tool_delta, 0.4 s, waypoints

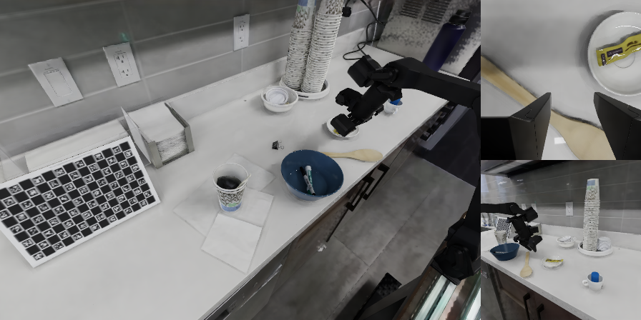R 357 489 611, -13 95 28, 80 -7 59, 39. Camera 575, 1 73 69, 100 -2 0

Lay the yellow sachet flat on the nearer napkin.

R524536502478511572499
